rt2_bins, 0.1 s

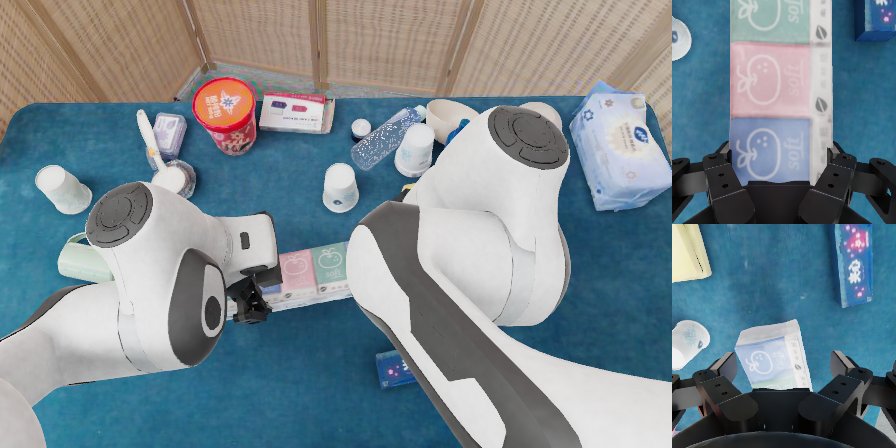R 437 -45 214, -5 22 -97, -100 -9 3, 85. L 399 145 143, 7 -25 -97, -95 -30 1, 65. Camera 236 9 848, 36 4 -93, 11 -99 0

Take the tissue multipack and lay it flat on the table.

0 129 129 125 129 127 128 0 130 122 128 128 128 124 179
